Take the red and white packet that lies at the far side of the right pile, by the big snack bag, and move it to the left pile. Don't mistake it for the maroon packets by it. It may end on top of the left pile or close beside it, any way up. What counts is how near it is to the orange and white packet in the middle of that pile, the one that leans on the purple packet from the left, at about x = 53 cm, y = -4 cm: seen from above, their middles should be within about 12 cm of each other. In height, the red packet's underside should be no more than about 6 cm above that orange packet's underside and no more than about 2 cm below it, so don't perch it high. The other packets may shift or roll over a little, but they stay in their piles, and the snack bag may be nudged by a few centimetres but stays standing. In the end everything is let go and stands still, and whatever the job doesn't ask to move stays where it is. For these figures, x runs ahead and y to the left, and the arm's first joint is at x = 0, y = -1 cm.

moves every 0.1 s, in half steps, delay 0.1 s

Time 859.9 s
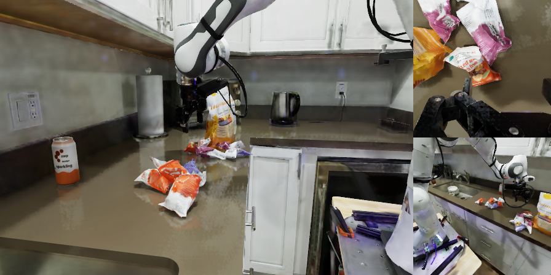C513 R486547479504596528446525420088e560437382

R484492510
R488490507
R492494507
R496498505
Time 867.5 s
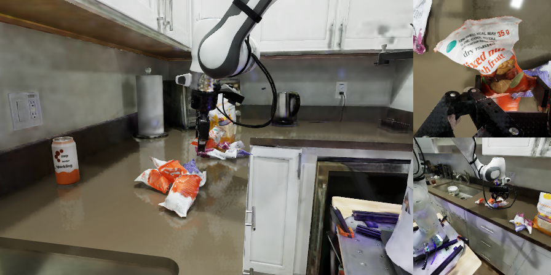C513 R494552435491599514516516403065e579424367

R538484363502426510490
R534496366502426510490
R532508367502428510490
R528526383502440510490
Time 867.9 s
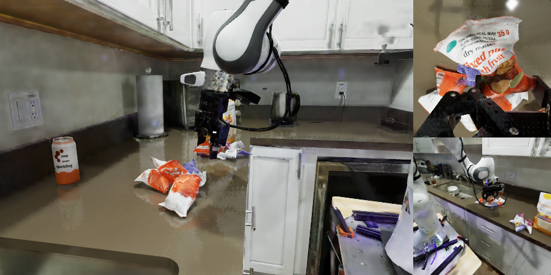C513 R499553414487599509550514415065e588421359

R523540398502450510490
R516554428502466510490
R509564453503478508490
R501564478503488508490
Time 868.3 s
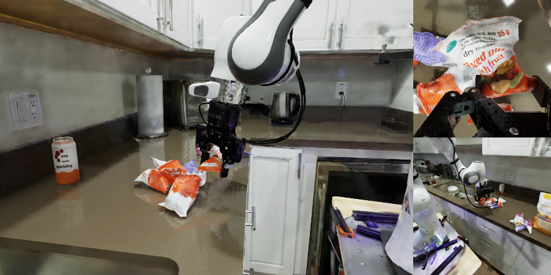C513 R503559398484599504569514429065e590420355

R494566493503492508490
R490560502504496506490
R488552507504496506490
R489534510504498506490
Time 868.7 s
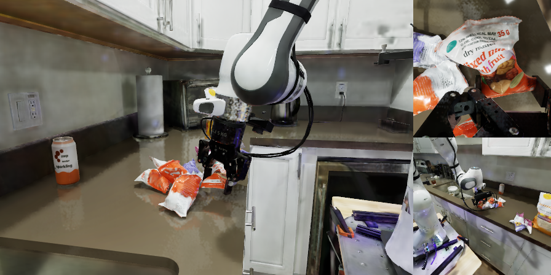C513 R504568394483598503571515431065e585421357

R488518512504498506490
R485506513504498506490
R484500515504498506490
R482498514504498506490
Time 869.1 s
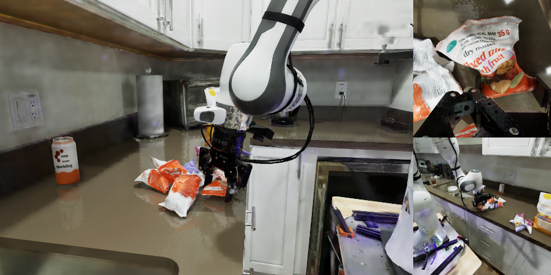C513 R505572394483599503571514431065e581422359

R483498512504498506490
R486500511
R490502507
R496502505
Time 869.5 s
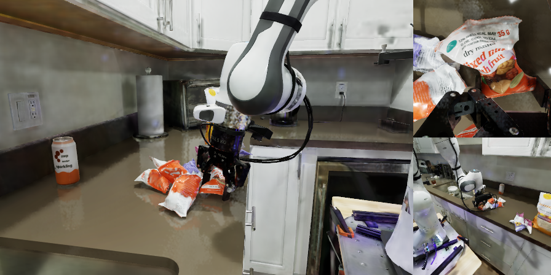C513 R503571395481598505571517432065e580422359

hold
hold
hold
hold
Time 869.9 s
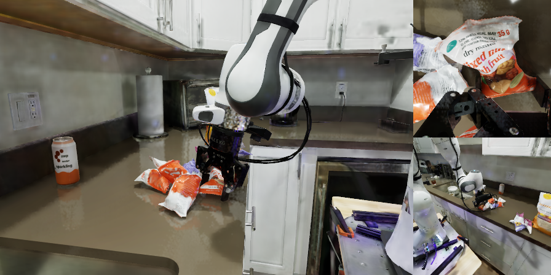C513 R503572396480598505571518432065e580423359

hold
R501498498500500500516
R501498498500500500516
R501498498500500500516
R501498498500500500509
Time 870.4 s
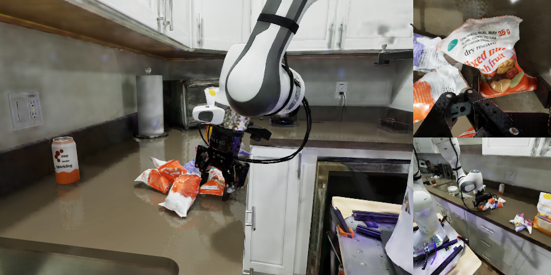C513 R503572396480598505571518432076e580423359

R500498500
R500498500
R502498501
R502498501
R502498501
R502498501
R502498501
R505482498
R508468497
R512440497
R520418496
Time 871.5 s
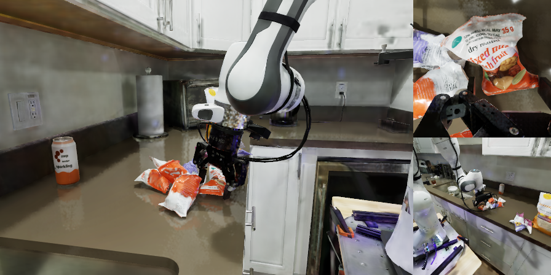C513 R502570396480598505572519433081e582422358

R524404496
R526398497
R528408498
R526418497
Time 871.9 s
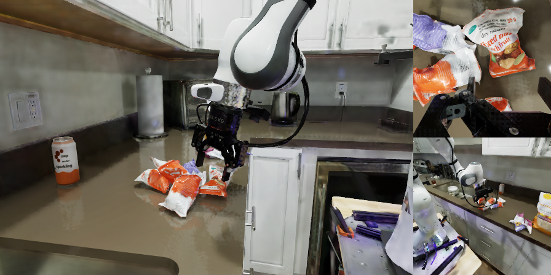C513 R501558396479598505572519433081e592420354

R526448497500504496500
R523472498500504496500
R522490499500504496500
R521502499498504495500
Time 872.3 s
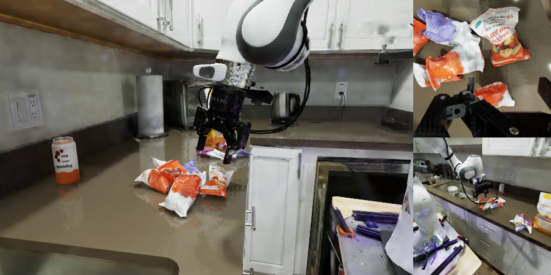C513 R502549395478597505572520434081e601419350

R520504500499506493500
R520502500498504495500
R515500501
R509498500
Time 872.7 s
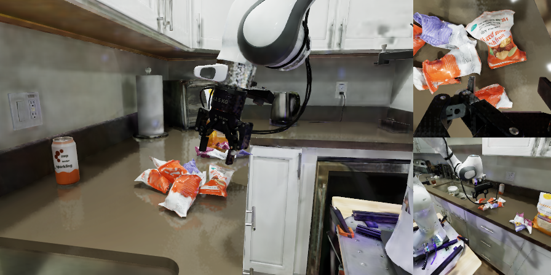C513 R503549395480598504572518433081e602419350

R506498501
hold
hold
hold
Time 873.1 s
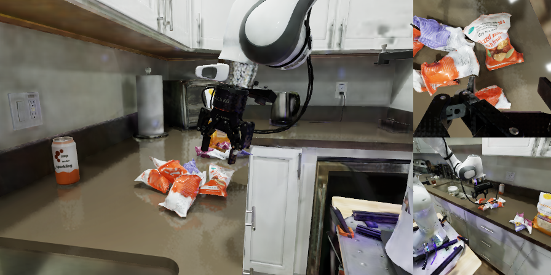C513 R505549395480598504571517432081e603419349

hold
hold
hold
hold
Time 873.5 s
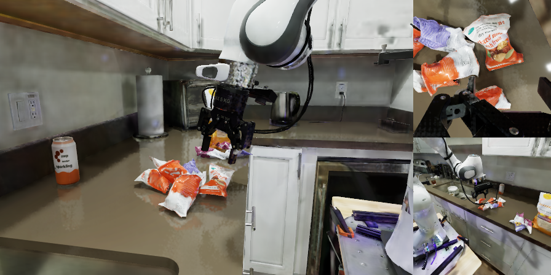C513 R505549395480598504571517432081e603419349

hold
hold
hold
hold
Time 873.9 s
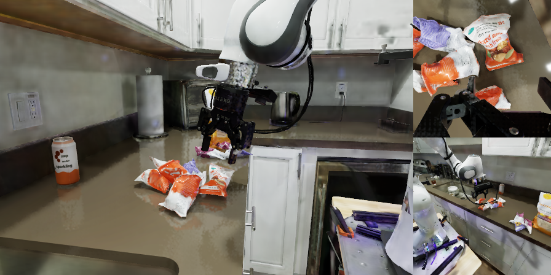C513 R505549395480598504571517432081e603419349

hold
hold
hold
hold
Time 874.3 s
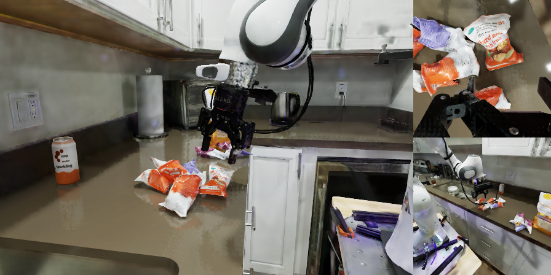C513 R505549395480598504571517432081e603419349

done
